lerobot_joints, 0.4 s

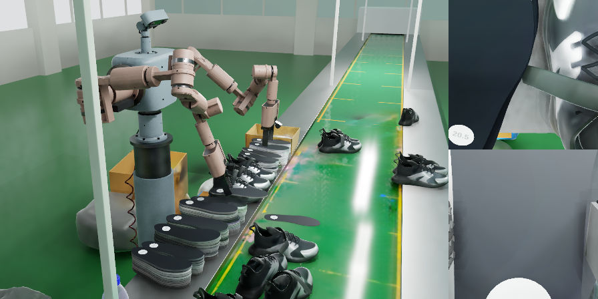R joints 7 92 -25 -96 71 61 91, 399 -126 128, 35 11 -93, 26 -96 -2, 54. L joints -136 -73 136 -106 -53 123 -61, 429 337 180, -5 0 -100, 0 -100 0, 81. Camera 948 -1676 890, -32 88 -34, 94 34 0
{"right_j1.pos": 7.4, "right_j2.pos": 91.9, "right_j3.pos": -25.5, "right_j4.pos": -96.5, "right_j5.pos": 71.2, "right_j6.pos": 61.2, "right_j7.pos": 91.4, "right_grip.pos": 66, "left_j1.pos": -135.6, "left_j2.pos": -73.4, "left_j3.pos": 135.7, "left_j4.pos": -105.6, "left_j5.pos": -53.2, "left_j6.pos": 123.2, "left_j7.pos": -61.5, "left_grip.pos": 99}

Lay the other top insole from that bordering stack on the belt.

{"right_j1.pos": 1.0, "right_j2.pos": 91.5, "right_j3.pos": -19.5, "right_j4.pos": -76.4, "right_j5.pos": 72.3, "right_j6.pos": 56.3, "right_j7.pos": 72.6, "right_grip.pos": 61, "left_j1.pos": -135.6, "left_j2.pos": -73.4, "left_j3.pos": 135.7, "left_j4.pos": -105.6, "left_j5.pos": -53.2, "left_j6.pos": 123.2, "left_j7.pos": -61.5, "left_grip.pos": 99}
